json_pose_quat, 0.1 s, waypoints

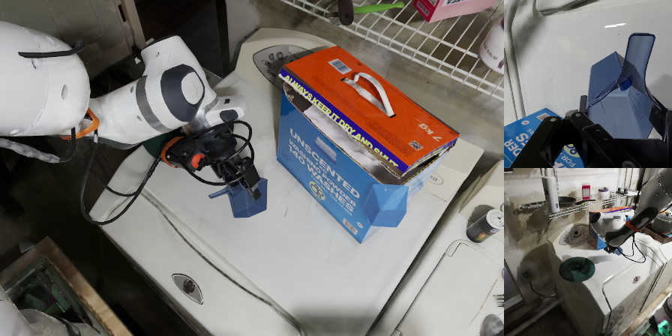R 469 -64 89, -1 -61 -80, 0 80 -61, 64. Camera 195 -335 801, 39 36 -85, 68 -73 0
{"arm": {"position": [0.469, -0.064, 0.089], "rotation": [0.004, -0.002, -0.947, 0.320], "gripper": 0.064}}

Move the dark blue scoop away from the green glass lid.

{"arm": {"position": [0.458, -0.093, 0.089], "rotation": [0.113, 0.166, -0.915, 0.349], "gripper": 0.023}}
